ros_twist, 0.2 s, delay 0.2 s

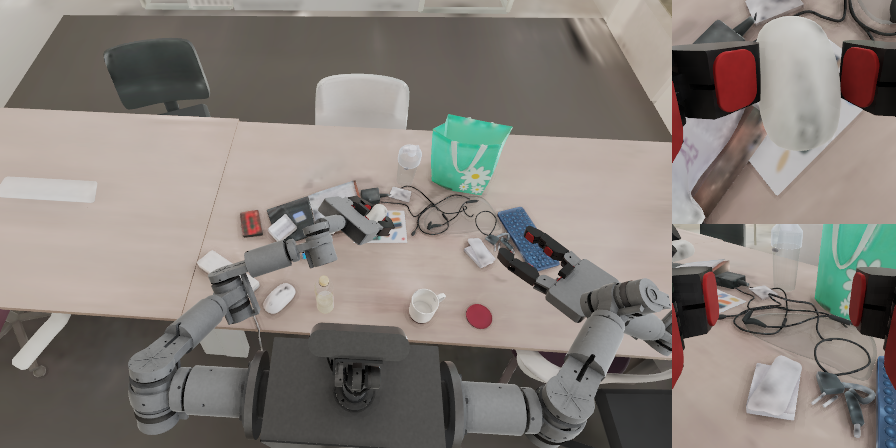R 550 -522 194, 76 63 -18, 64 -77 4, 106. L 686 -66 135, 60 -41 -69, -66 -74 -13, 28. Camera -147 21 1364, 53 3 -84, 6 -100 0

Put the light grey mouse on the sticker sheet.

right_twist: {linear: {x: 0.000, y: 0.000, z: 0.000}, angular: {x: 0.00, y: 0.00, z: 0.00}}
right_gripper: {position: 0.106}
left_twist: {linear: {x: -0.030, y: -0.182, z: -0.128}, angular: {x: -0.20, y: 0.12, z: -0.40}}
left_gripper: {position: 0.018}
